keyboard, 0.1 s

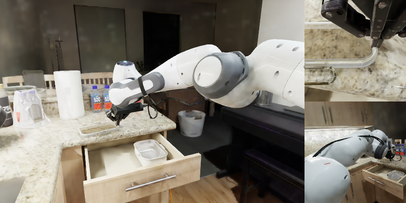R -187 333 891, -22 91 36, 86 0 51, 4. Camera 358, 0 24 97, 100 1 0

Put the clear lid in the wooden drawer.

> d1 r20 s2 x3
